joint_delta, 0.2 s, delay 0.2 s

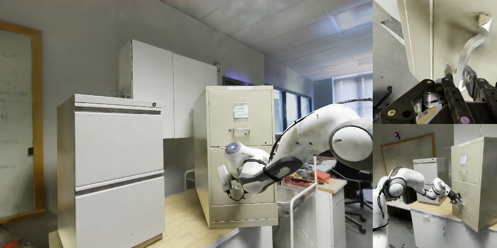R joints -32 8 15 -110 -55 137 149, 644 -293 223, 31 -64 -70, 65 -40 65, 19. Camera 43 514 555, 81 -58 2, -58 -81 -3

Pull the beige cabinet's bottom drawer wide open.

R499456499442505527514481
